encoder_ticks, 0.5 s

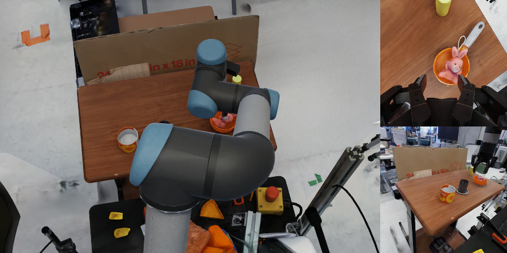R joints -199 -60 100 -131 -94 17, 625 -92 87, 1 -8 -100, -59 -81 6, 56. Camera -124 81 1364, 48 -6 -88, -13 -99 0
-216,1362,3182,557,977,2239,56

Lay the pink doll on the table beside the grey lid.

-232,1398,3100,673,923,2343,56
